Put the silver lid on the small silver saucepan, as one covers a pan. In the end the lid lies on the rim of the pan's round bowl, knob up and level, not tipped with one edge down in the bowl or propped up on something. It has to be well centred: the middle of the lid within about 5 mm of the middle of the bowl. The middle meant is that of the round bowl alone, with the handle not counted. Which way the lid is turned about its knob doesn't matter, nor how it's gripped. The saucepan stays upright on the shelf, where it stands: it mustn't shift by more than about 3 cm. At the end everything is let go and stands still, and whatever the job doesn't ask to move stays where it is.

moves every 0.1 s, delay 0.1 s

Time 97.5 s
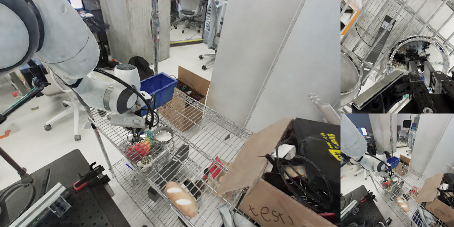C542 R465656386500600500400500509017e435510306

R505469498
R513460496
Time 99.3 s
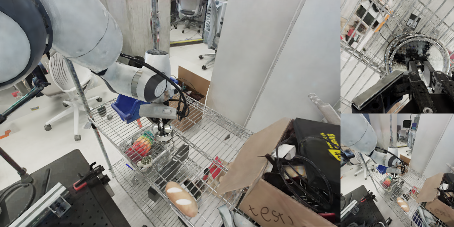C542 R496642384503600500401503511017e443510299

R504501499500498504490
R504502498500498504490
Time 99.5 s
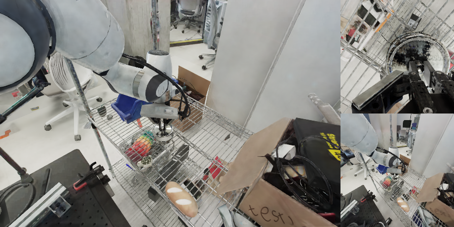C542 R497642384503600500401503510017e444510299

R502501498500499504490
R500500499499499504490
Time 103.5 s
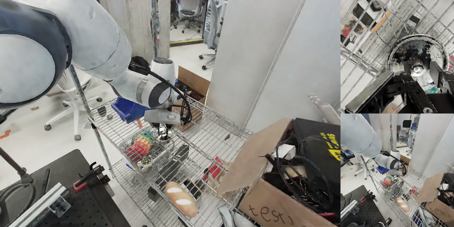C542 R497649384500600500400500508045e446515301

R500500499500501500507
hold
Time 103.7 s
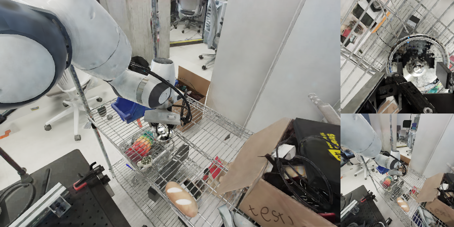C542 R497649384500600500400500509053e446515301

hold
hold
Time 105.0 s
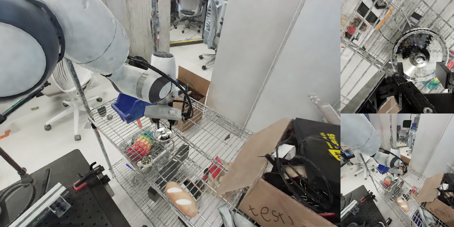C542 R499641385502600501400502509052e444510299

R480456477498500503500
R480466477498500503500
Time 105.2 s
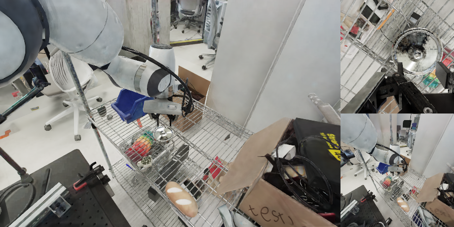C542 R498634384503600501400503509052e442506297

R481475479499500504500
R484484483499500504500
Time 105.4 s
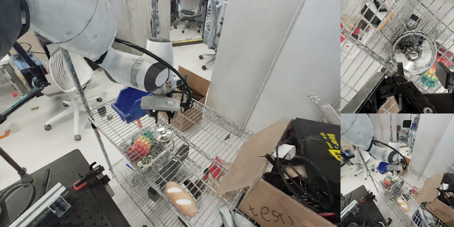C542 R496630382503600501400503509052e441503295

R486490487499501504500
R488493490499501504500
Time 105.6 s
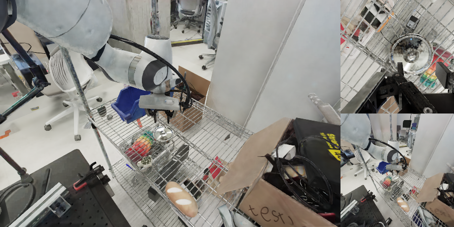C542 R496629381503600500400503509052e440501294

R489495492499501504500
R490494493499500504500
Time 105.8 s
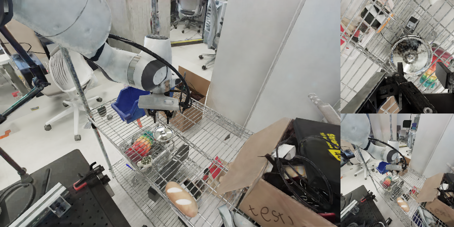C542 R495629381503600500400503509052e440501294

R491494494499500504500
R492494494
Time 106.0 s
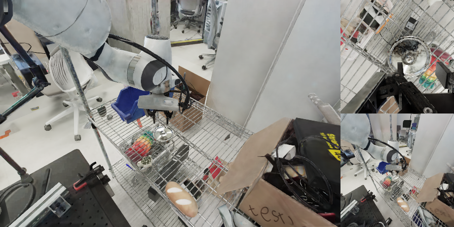C542 R494629380501600500400501509052e440501294

R495495496
R497497497
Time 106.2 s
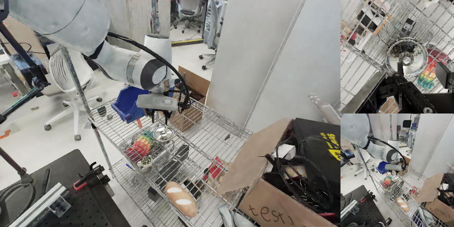C542 R493628379500600499401500510052e440500293

hold
hold
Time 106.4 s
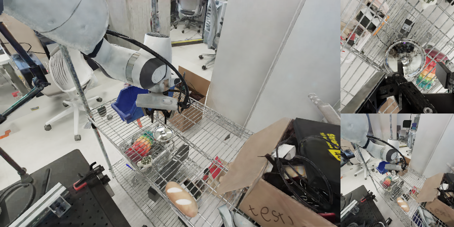C542 R493627379500600499400500509052e439499293

R501502501
R501502501
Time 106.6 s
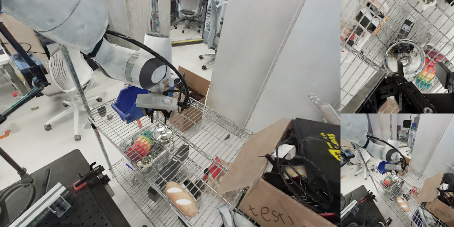C542 R493627379499600499400499509052e439499292

R501501501
R501501501
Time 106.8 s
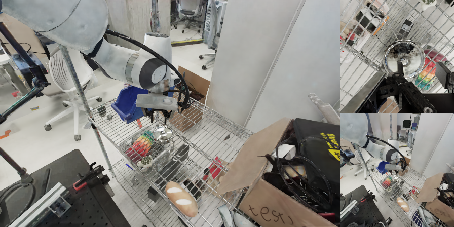C542 R493628379499600499400499509052e439499292

R501501502
R501501502
R501501501
R501501502
R501501502
R501501502
R501501502
R501501502
R501501502
R501501502
R501501502
R501501502
R501501502
R501501501
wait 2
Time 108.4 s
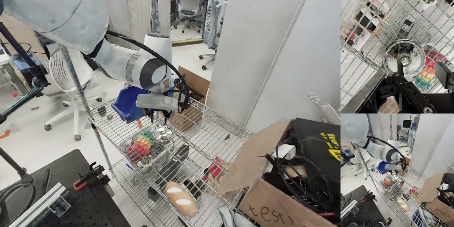C542 R493628379499600499400499509052e440499293

hold
hold
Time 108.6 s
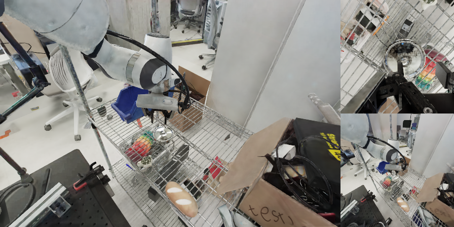C542 R493628379499600499400499509052e440500293

hold
hold
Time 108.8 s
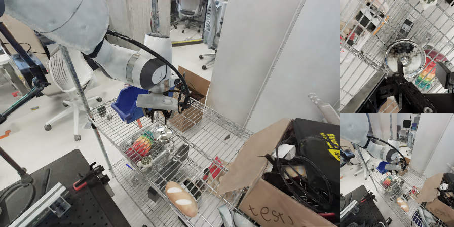C542 R493628379499600499400499509052e440500293

done
